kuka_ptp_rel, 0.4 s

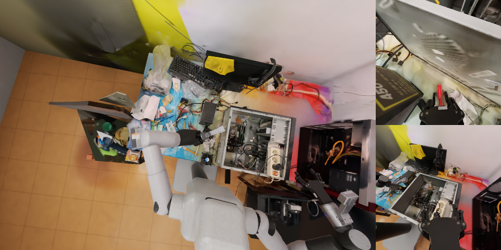R joints -63 45 106 -122 47 61 72, 255 -431 413, 76 30 -58, 36 -93 -1, 70. L joints -87 26 128 -102 -99 18 19, 392 -6 17, 27 -41 -87, -83 -55 1, 28. Camera 308 174 1111, 10 2 -100, 20 -98 0

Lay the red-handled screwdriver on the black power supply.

L: PTP_REL {A1 2.17, A2 0.13, A3 -1.78, A4 0.80, A5 0.89, A6 1.10, A7 0.80}
L: GRIP(27.7)
